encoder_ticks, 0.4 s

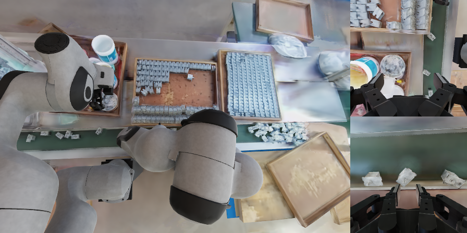R joints 54 14 16 -156 112 201 93, 227 -13 52, 27 -4 -96, 4 100 -4, 28. L joints 0 -41 0 -153 0 112 45, 331 229 315, 0 0 -100, -100 -1 0, 85. Camera 82 0 960, 24 -11 -96, -3 -99 10
2666,2202,2235,273,3327,4331,3103,28,2048,1586,2048,304,2047,3328,2556,85

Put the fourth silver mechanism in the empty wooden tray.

2734,2220,2166,231,3185,4287,3259,28,2048,1586,2048,304,2047,3328,2556,85
